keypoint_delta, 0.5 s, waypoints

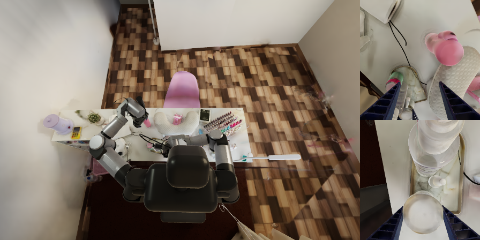R -132 1158 212, -38 92 7, 19 0 98, 60. L -292 1015 395, -9 99 7, 57 0 82, 66. Camera 1234, -1 92 38, 100 1 0

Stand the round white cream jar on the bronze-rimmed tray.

R501502501500498511493498486 L495476538501499508484499509
